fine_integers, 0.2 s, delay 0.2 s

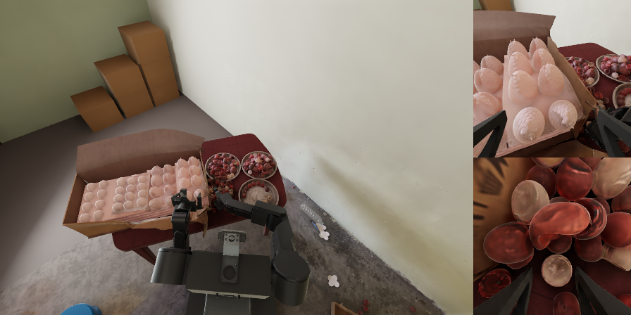R 446 107 19, 25 21 -94, 65 -76 0, 47. L 364 247 284, 93 2 -36, 3 -100 1, 99. Camera -110 -20 1204, 63 4 -78, 7 -100 1
44593,10741,1900,-28053,-10296,-4714,4710,36428,24732,28371,-25844,-389,-17716,9914

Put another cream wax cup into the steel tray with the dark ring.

44593,10752,1890,-28053,-10296,-4714,3742,36428,24732,28371,-25844,-389,-17716,9913
